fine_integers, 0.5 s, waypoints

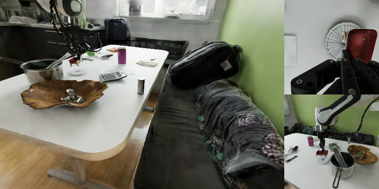R 681 320 94, -9 6 -99, -71 69 11, 3. Camera 260 -494 331, 70 53 -49, 63 -78 6
68066,32041,9399,11993,-28357,-1381,286

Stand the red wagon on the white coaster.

67493,31389,7571,11888,-28332,-2046,0
